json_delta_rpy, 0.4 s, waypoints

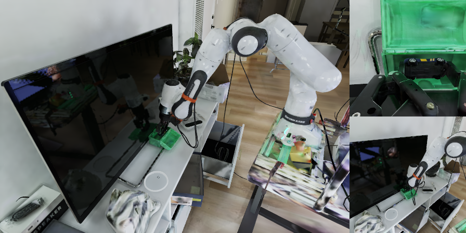R 613 254 573, 22 2 -98, -13 99 -1, 67. Camera 12 960 1301, 49 -67 -56, -81 -58 0

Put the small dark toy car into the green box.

{"arm": {"position": {"x": 13.9, "y": 8.1, "z": -38.3}, "grip": 0.30}}
